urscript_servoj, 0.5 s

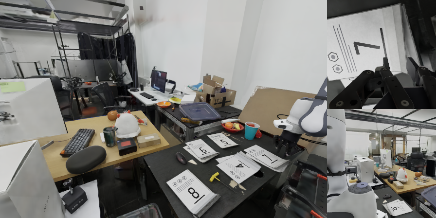R joints -59 44 -1 -135 -41 185 -85, 278 -350 88, 6 -2 -100, -90 43 -6, 35. Camera 241 588 615, 72 -60 -36, -64 -77 0
servoj([-1.0265, 0.7712, -0.0252, -2.3644, -0.7136, 3.2213, -1.4876])
rq_move(152)

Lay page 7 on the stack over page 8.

servoj([-1.1312, 0.7595, -0.0068, -2.3771, -0.7253, 3.2440, -1.7348])
rq_move(153)
